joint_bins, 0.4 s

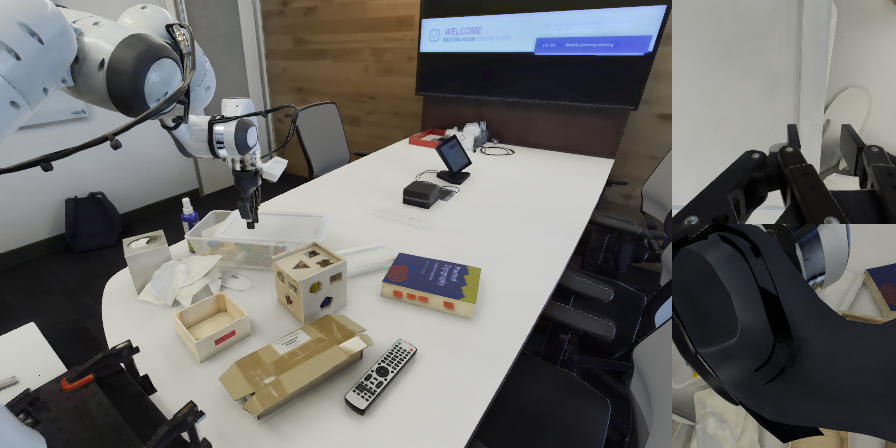R joints 10 57 19 -75 -20 129 -91, 669 302 171, 0 0 -100, -83 -56 0, 35. Camera 81 -492 647, 69 56 -45, 62 -78 -2

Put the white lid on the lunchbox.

124 137 126 136 127 130 122 103
